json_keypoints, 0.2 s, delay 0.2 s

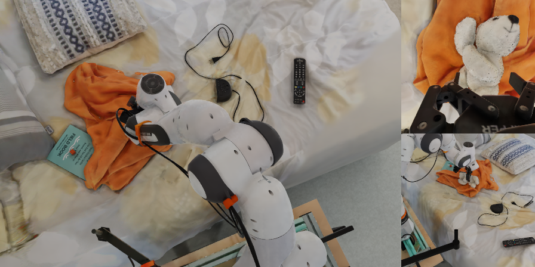R 638 178 96, 15 15 -98, 72 66 21, 89. Camera 96 172 1396, 29 -12 -95, -37 -93 0
{"arm": {"points": [620.1, 159.1, 213.7, 598.7, 141.7, 84.9, 677.0, 213.4, 108.0]}}

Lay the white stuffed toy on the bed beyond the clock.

{"arm": {"points": [630.1, 164.0, 189.5, 609.5, 145.5, 60.7, 687.2, 217.7, 83.6]}}
